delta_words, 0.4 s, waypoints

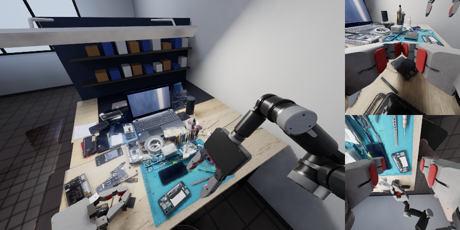R 108 564 233, -42 90 -15, 31 -1 -95, 106. L -216 649 216, 71 28 65, 67 2 -74, 12. Base. Camera 691, 0 62 78, 100 0 0

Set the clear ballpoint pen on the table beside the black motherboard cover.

R right 0 tipaway 0 L right 2 up 8 away 69 tipaway 0 close 1 B500500499
